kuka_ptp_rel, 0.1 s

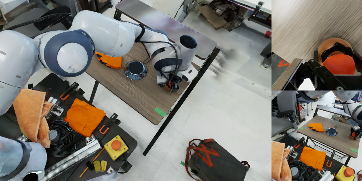R joints 8 72 -36 -70 44 129 12, 700 -207 13, 0 0 -100, 74 67 0, 61. Camera 224 -349 850, 35 29 -89, 65 -76 1

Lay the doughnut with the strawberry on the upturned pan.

PTP_REL {A1 0.44, A2 -0.98, A3 -0.30, A4 -0.82, A5 -0.15, A6 -0.41, A7 -0.02}
GRIP(21.7)
